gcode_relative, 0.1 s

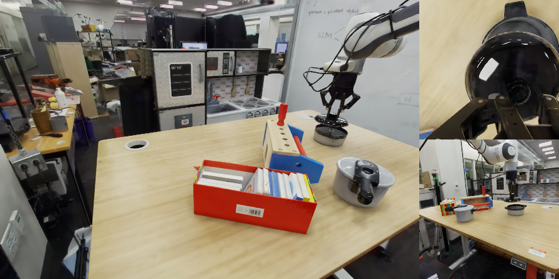R 664 -192 129, 1 -1 -100, -85 -53 0, 30. Camera 249 639 392, 77 -46 -45, -51 -86 2

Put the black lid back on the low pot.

G91 G1 X0.5 Y-0.6 Z-0.4 A0.0 B0.0 C0.0 S0.2
